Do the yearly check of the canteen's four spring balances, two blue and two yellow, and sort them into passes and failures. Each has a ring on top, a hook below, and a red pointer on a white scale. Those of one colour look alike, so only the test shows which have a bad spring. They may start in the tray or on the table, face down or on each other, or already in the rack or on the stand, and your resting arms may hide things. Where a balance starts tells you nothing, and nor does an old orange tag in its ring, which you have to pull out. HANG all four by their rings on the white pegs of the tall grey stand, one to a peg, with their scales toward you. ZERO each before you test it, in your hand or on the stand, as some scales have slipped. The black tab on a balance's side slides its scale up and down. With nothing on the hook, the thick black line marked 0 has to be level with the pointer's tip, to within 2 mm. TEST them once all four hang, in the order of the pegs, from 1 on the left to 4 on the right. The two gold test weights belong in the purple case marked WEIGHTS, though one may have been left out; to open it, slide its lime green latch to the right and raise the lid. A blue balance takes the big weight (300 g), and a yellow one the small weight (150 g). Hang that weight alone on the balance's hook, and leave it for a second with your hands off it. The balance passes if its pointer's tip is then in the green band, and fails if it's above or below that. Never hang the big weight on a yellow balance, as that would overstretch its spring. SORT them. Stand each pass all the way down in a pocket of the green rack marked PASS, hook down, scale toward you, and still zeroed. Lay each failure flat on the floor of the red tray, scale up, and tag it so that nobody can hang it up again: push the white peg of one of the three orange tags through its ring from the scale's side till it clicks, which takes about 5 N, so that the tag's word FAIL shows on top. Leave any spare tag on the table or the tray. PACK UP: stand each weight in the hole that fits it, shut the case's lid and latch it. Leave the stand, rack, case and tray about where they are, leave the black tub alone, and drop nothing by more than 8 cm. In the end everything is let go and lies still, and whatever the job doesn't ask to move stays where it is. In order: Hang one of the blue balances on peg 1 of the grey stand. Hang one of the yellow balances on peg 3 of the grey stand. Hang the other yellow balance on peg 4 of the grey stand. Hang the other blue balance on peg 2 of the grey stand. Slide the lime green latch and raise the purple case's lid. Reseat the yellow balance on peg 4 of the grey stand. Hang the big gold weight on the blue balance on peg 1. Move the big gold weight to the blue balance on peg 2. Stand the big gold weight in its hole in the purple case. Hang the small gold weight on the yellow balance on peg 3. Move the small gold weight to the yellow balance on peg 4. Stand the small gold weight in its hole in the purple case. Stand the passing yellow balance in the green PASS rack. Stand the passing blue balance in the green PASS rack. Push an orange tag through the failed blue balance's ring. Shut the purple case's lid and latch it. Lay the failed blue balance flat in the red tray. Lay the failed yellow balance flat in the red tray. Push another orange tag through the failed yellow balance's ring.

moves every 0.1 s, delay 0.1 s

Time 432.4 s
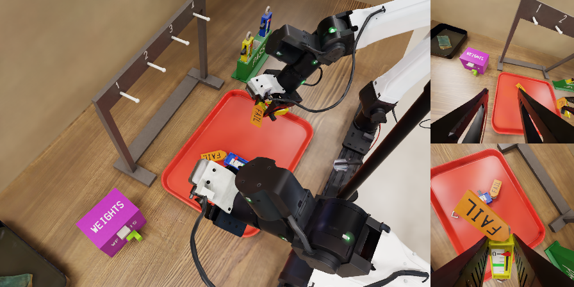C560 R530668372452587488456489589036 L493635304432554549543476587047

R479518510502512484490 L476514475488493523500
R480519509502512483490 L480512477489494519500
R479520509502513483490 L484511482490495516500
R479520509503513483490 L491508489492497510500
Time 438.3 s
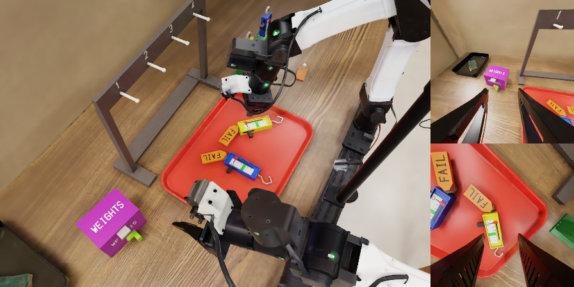C560 R525679386478597505493493600053 L484639295413535536538500592047

R520460527505515522500
R520461527505515522500
R520462526505514523500
R521463526505514523500
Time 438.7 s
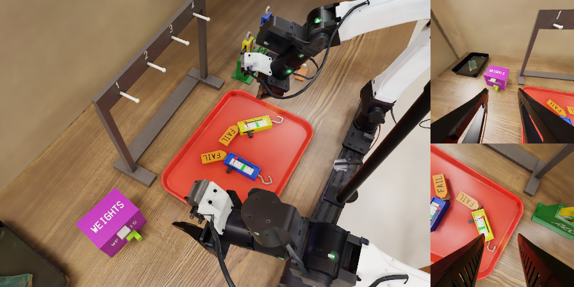C560 R532670394458589515511488599053 L484639295413535536538500592047

R522464525505514522500
R522464525505514522500
R521465524505514522500
R522465524505514522500
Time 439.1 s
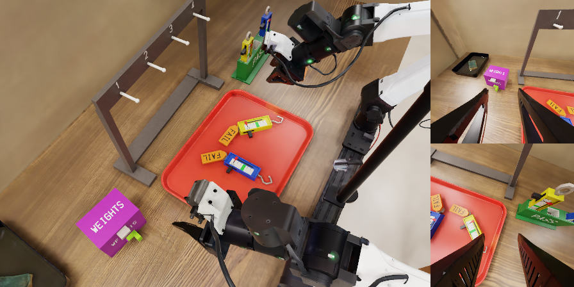C560 R540661402442577528528487595053 L484639295413535536538500592047

R522466523505514522500
R522465522506514522500
R521467520505512521500
R516474514504509515500
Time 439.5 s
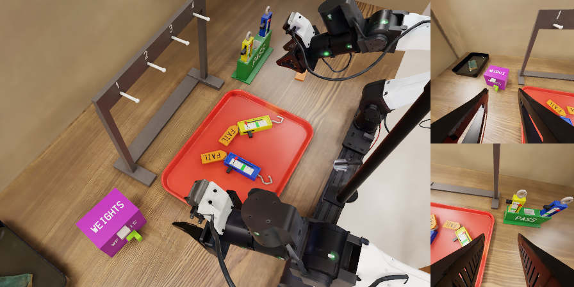C560 R547653410432560542546490588053 L484639295413535536538500592047

R513477510503507513500
R511477508503505513500
R511478508503505513500
R509478506503504512500
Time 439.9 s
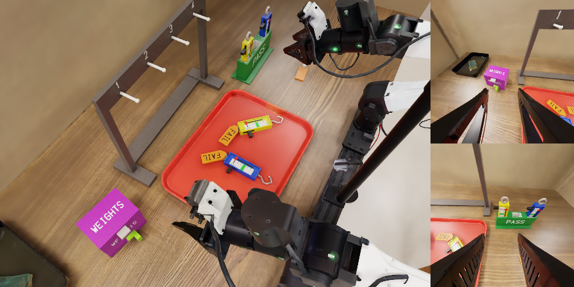C560 R552648415431550552556492582053 L484639295413535536538500592047

R506482503502502510500
R505484502501502509500
R505485501501501508500
R505483501502501508500
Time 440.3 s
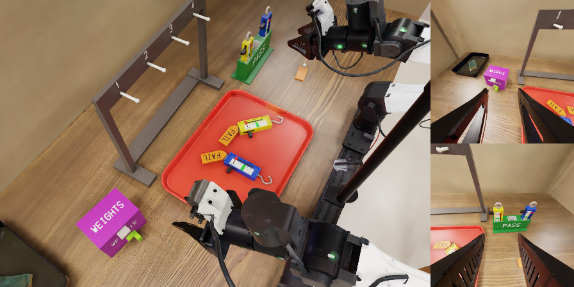C560 R554645417430543556560495579053 L484639295413535536538500592047

R505482501502501509500
R505483501503501509500
R504485500502501507500
R502487498501500505500
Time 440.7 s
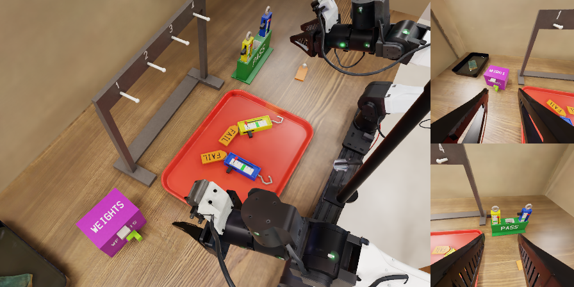C560 R555643418429539559563497578053 L484639295413535536538500592047

R502488498501499505500
R501488498502499504500
R501488497502499504500
R501488497502499504500
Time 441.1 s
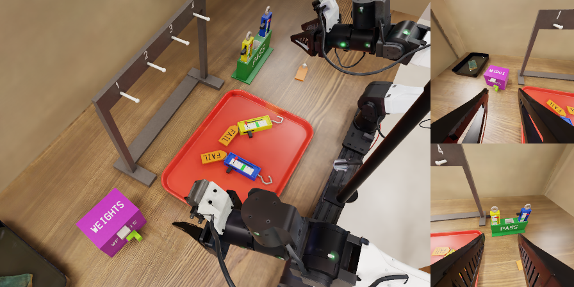C560 R556643419429538559564498577053 L484639295413535536538500592047

R500490497502499503500
R500493498
R500494498
R499495499
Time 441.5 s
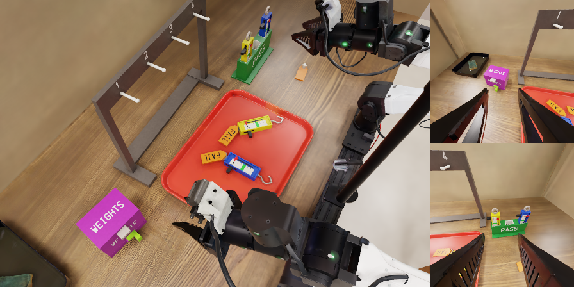C560 R556641418428536560563498577053 L484639295413535536538500592047

R499496499
R500496500
R500496500
R500496500
R500496500
R500496501
R500497500
hold
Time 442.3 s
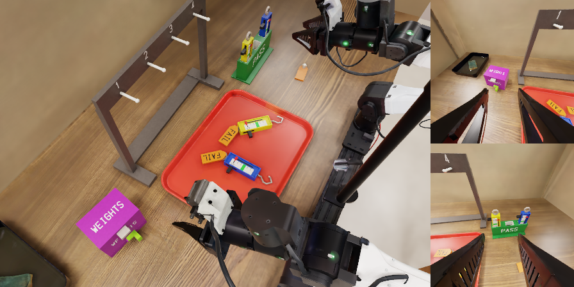C560 R556640418428535560563498577053 L484639295413535536538500592047

hold
hold
hold
hold
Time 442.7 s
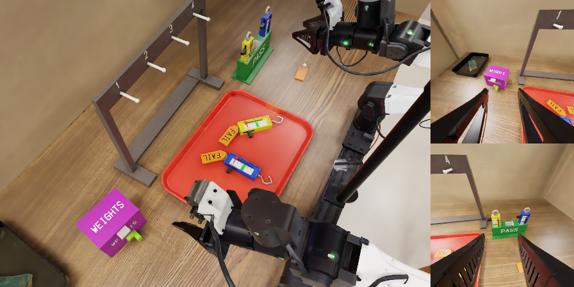C560 R556640418428535560563498577053 L484639295413535536538500592047

hold
hold
hold
hold
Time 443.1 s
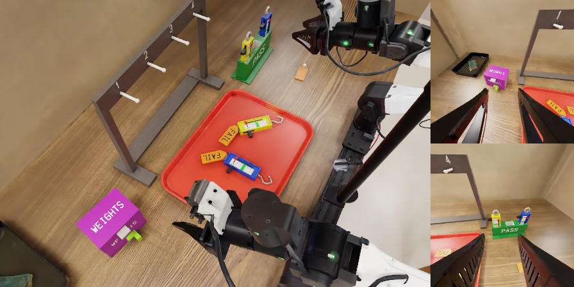C560 R556640418428535559563498578053 L484639295413535536538500592047

hold
hold
hold
hold
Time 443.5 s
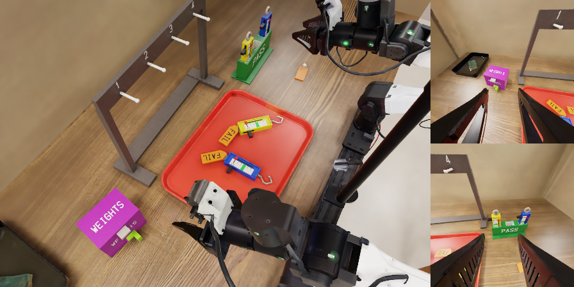C560 R556640418428535559563498578053 L484639295413535536538500592047

done
